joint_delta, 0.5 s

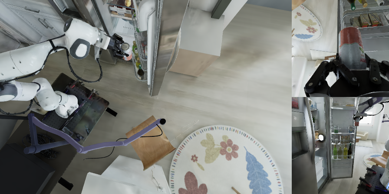R joints -28 -14 -5 -118 -27 144 35, 388 511 1276, 56 41 -72, -59 81 0, 67. Camera 727 164 2054, -11 19 -98, 86 51 0

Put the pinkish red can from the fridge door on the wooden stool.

R488449471457499516469460
